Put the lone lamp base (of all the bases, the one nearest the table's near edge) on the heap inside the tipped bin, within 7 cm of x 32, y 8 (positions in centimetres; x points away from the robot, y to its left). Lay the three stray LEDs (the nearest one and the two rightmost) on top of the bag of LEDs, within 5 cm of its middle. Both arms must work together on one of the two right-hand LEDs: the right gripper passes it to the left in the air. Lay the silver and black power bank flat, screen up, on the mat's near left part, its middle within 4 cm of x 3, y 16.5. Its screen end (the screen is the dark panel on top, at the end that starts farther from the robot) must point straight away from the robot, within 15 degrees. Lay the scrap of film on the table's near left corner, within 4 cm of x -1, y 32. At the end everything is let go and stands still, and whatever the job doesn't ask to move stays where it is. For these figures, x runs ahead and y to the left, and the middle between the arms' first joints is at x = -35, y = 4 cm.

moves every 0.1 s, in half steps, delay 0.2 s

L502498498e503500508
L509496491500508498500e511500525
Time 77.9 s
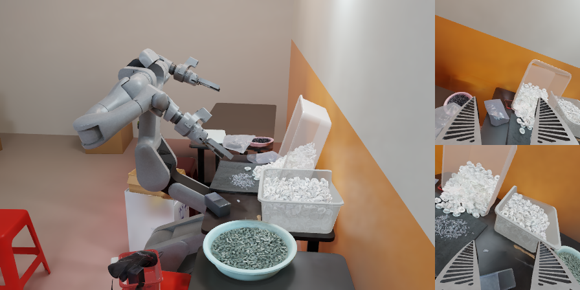C520 R511654631576565499526467409119e394618581 L503613771592536486498468405119e369633780

L518490478502516498500e523498554
L525488471504522498500e538494579
L534492462506526499500e552488595
L540500454506530501500e567480606
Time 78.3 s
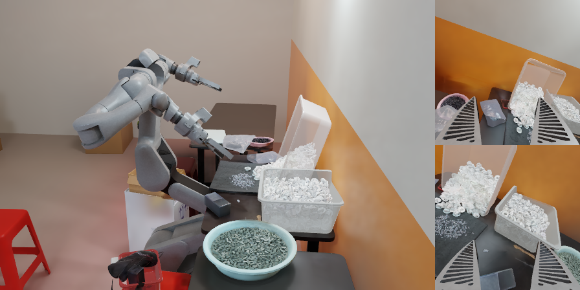C520 R511654631576565499526467409119e394618581 L506612768590536477488468406119e374632789

L545512447511532505500e584470612
L548526441513534511500e598456613
L548546439518534516500e607440606
L545564443522530518500e614432591
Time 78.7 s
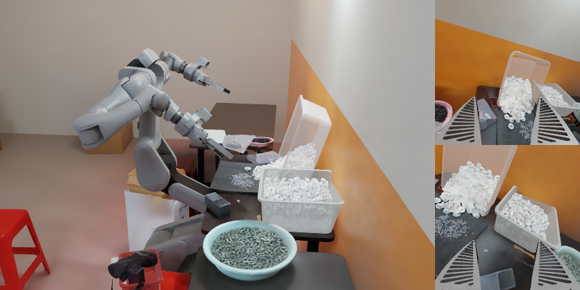C520 R511654631576565499526467409119e394618581 L514616756581542459468472409119e389626809

L539582450526528521500e614426573
L534596462530524523500e612420559
L528604481534520523500e605418542
L520602496534516521500e593424527
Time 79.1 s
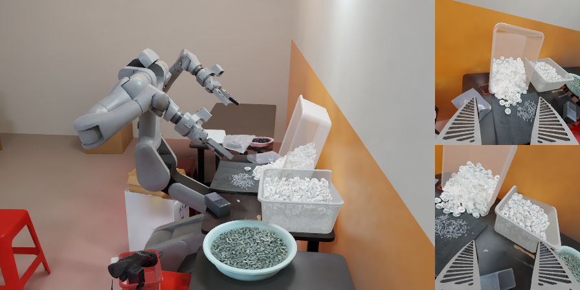C520 R511654631576565499526467409119e394618581 L522637744560564453453481414119e413611826

L515596511532512517500e580432514
L510582519528508515500e563442506
L504560518521506512500e548456501
L510532517515502505500e530472499
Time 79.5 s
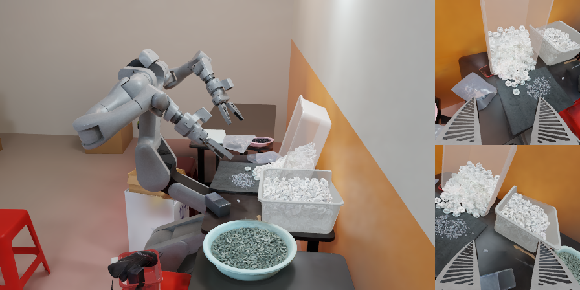C520 R511654631576565499526467409119e394618581 L524655745548579462448491415119e427600830

L507510509506500501500e512488499
L507500505
L504498502
hold
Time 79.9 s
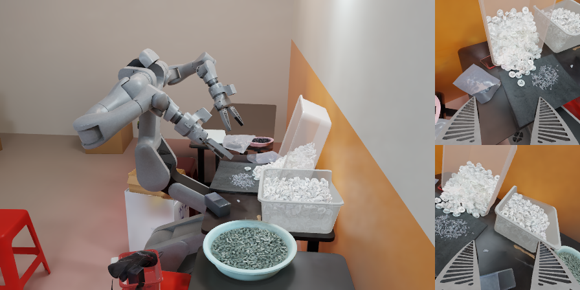C520 R511654631576565499526467409119e394618581 L525659747545583467447495415119e432596830

hold
L502500500e500502500
L504504496e504504500
L505506489e508508499
L509506485496502500500e512510499
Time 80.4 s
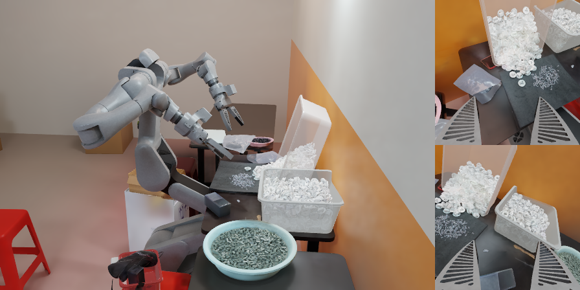C520 R511654631576565499526467409119e394618581 L525660747545583467447495415119e433596830

L510506477e516512498
L514512477496500500500e522514496
L519510472494500501500e526516495
L523510468494502499500e530516495
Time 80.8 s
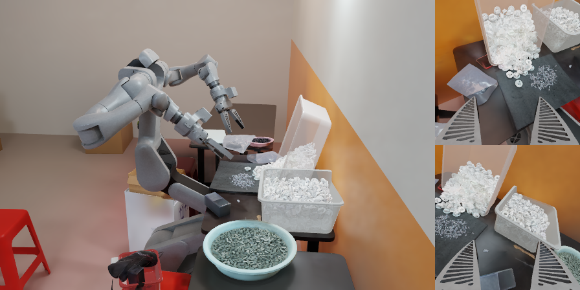C520 R511654631576565499526467409119e394618581 L525663742543583464446492416119e436598829

L526510463494502499500e535516492
L524512459494502501500e541516492
L528510459496502500500e543514492
L530510457496504498500e547512489
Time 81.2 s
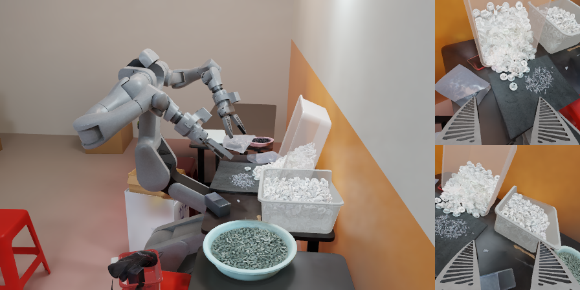C520 R511654631576565499526467409119e394618581 L528668735540583460445487418119e443601828

L532508457e545508489
L525512453498504498500e549506487
L524512455498506500500e553504485
L530508459500506498500e553500485
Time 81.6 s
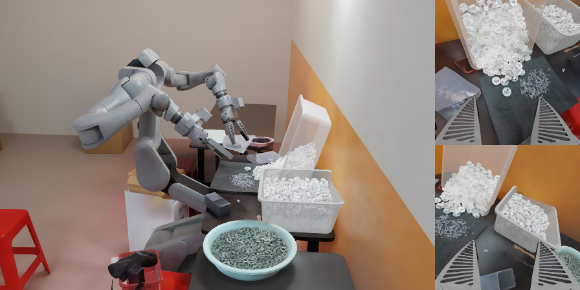C520 R511654631576565499526467409119e394618581 L530674725536583457442484420119e452603825

L528510459502506498500e553496485
L528508461502504496500e553490483
L529508467504504496500e549486483
L523512472504506498500e549484483
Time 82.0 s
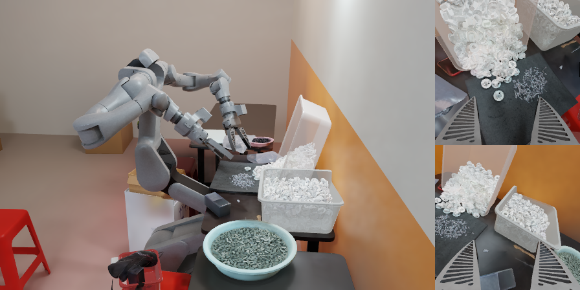C520 R511654631576565499526467409119e394618581 L532680717533584457439484422119e463603822

L528508479506504495500e545482483
L524510481506504495500e543480484
L525512487508504495500e539476484
L523510494508504495500e537474484
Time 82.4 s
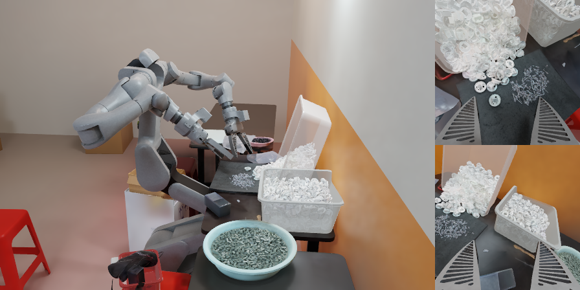C520 R511654631576565499526467409119e394618581 L533686713530586460436487424119e472600819

L526508499508504495500e531474487
L522510504508502495500e529474487
L523508506508502495500e525474487
L523504508508502495500e523474490
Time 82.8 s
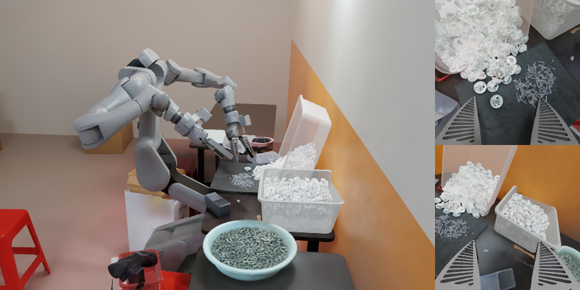C520 R511654631576565499526467409119e394618581 L535692714529589465435492425119e478595816

L521504510508502495500e519478490
L519504510508502495500e515480492
L515504511506502495500e511482493
L517500508504500496500e508484495
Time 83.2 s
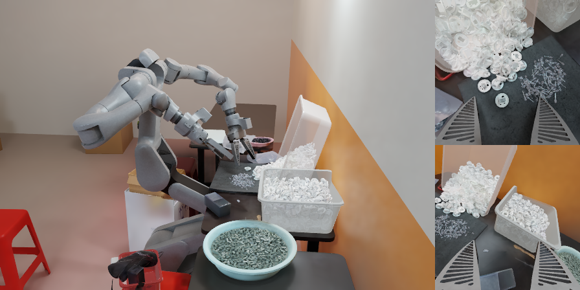C520 R511654631576565499526467409119e394618581 L536695717529591470433497426119e482591814

L513498505e506488497
L510498503502500498500e504494498
L506498503e502498498
hold
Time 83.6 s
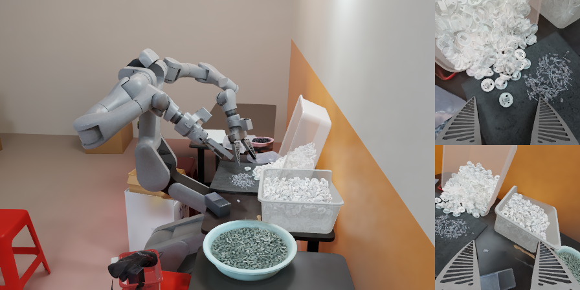C520 R511654631576565499526467409119e394618581 L538695718531591472434499425119e483589813

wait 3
L500502500502502498492
L500504500500500498492
L498506498500500500484
L500508498500500500484
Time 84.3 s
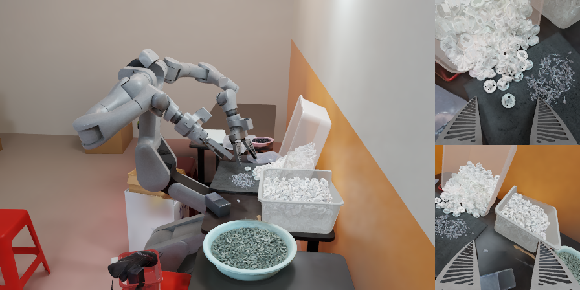C520 R511654631576565499526467409119e394618581 L539695718532591472433500425110e483589813

L500508498500500500484
L500508498500500500484
L500508496500500500484
L500508496498500502484
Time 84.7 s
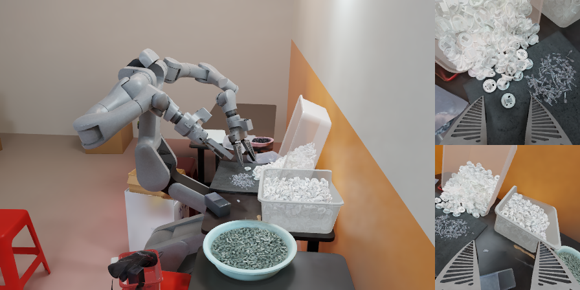C520 R511654631576565499526467409119e394618581 L539696718532591472433501426080e484590813

L500508498498500500484
L500506500500500500484
L498506498500500500487
L498506498500500500494
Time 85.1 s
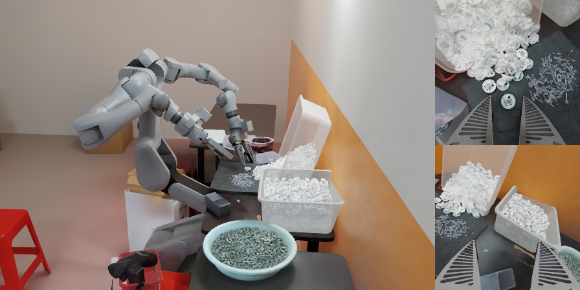C520 R511654631576565499526467409119e394618581 L539697718532591472433500426053e484590813

L500506498
L500506498
L500514498
L500522498
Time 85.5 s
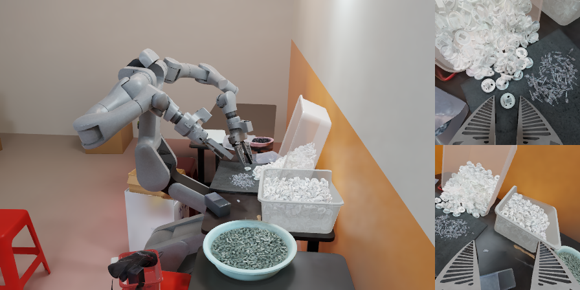C520 R511654631576565499526467409119e394618581 L539698718531591472433501426046e484591813

L500520496
L498516496
L498512496
L498510498
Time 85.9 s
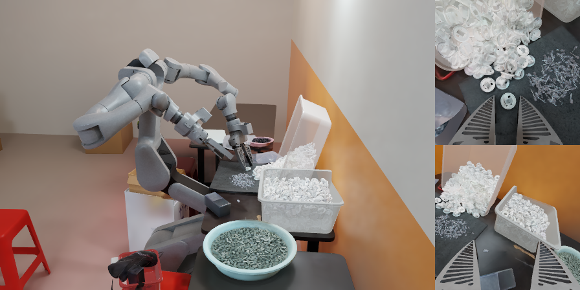C520 R511654631576565499526467409119e394618581 L539701718532591472433501426046e484592812

L500506498498498500492
L500502498498498500492
L500502498500500502484
L500502498500500502484
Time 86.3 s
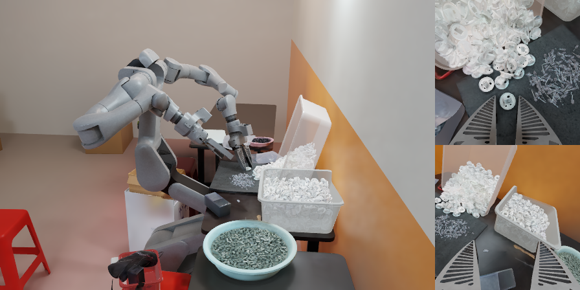C520 R511654631576565499526467409119e394618581 L539702718532591472433500426038e484593812

L498502498500500500484
L496500498500500500492
L498500500500500500492
L500488502500500500492
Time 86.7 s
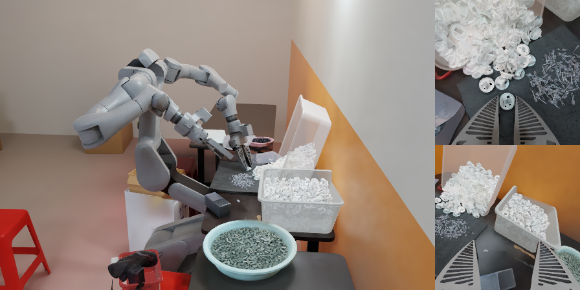C520 R511654631576565499526467409119e394618581 L539702717532591472433500426030e484592812

L500476500
L502480500
L504478502
L502472502
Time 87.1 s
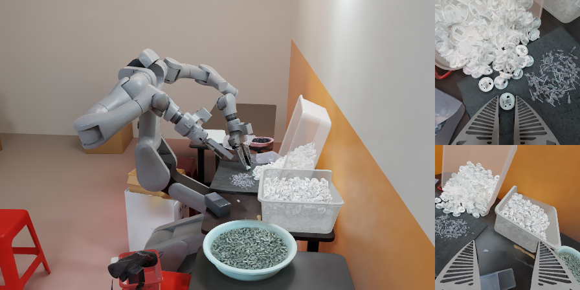C520 R511654631576565499526467409119e394618581 L538700717531591472433500425030e484591813

L504476502
L504476502
L502472502
L504476502
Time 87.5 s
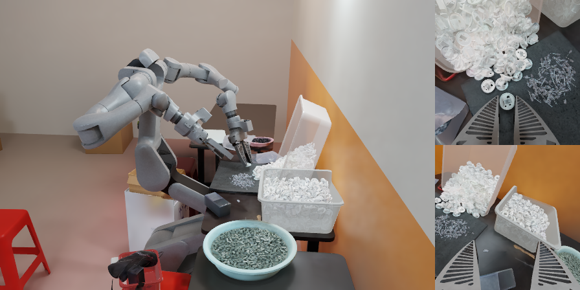C520 R511654631576565499526467409119e394618581 L538695717531591472433500425030e484589813

L502476502
L502472502
L504480502e500480500
L504490502e502484500
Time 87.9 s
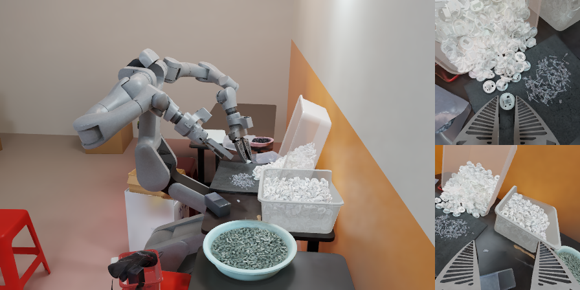C520 R511654631576565499526467409119e394618581 L538691717531591472433500425030e484587813

L508490497
L506494497
hold
hold
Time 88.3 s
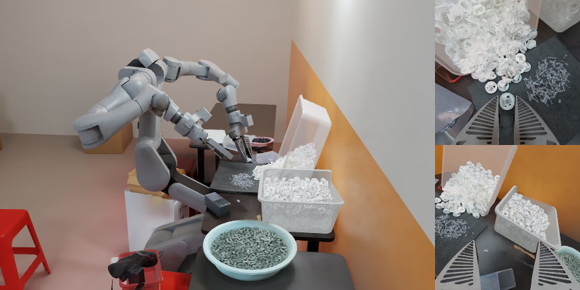C520 R511654631576565499526467409119e394618581 L538690718531591472433500426030e485585812

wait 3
L511494487498498500490e509496493
L542480456492490501490e533488473
L582460419486482499490e561472446
L623440403485476495490e576450418
L653420406491472489490e578426398
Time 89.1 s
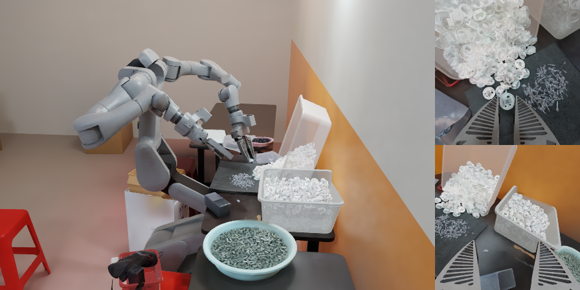C520 R511654631576565499526467409119e394618581 L545688710532590470438495421030e490581807

L671404425496468482490e565408387
L670394449500468478490e545402389
L648394473502472476490e523412407
L599420486502482482490e508440441
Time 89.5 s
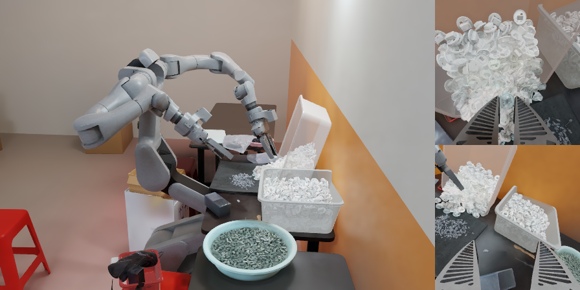C520 R511654631576565499526467409119e394618581 L576674697545586475457496410030e502569790

L543458492501494492490e503474474
L510490497
hold
L496502498
